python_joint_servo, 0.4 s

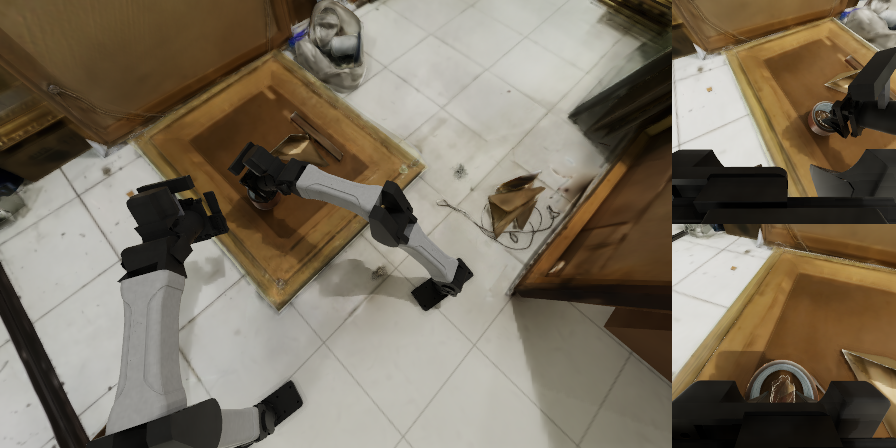R joints 30 144 131 -31 0 0, 547 3 74, 63 36 -69, 50 -87 0, 38. L joints -17 109 102 -40 0 0, 468 169 186, 65 -20 -73, -29 -96 0, 73. Camera 120 14 780, 28 -19 -94, -55 -84 1
right.servo_j([0.524, 2.507, 2.282, -0.538, 0.002, 0.001])
right.gripper.move(0.038)
left.servo_j([-0.289, 1.900, 1.773, -0.699, 0.005, 0.001])
left.gripper.move(0.073)

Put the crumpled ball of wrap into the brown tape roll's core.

right.servo_j([0.524, 2.507, 2.306, -0.562, 0.004, 0.003])
left.gripper.move(0.074)
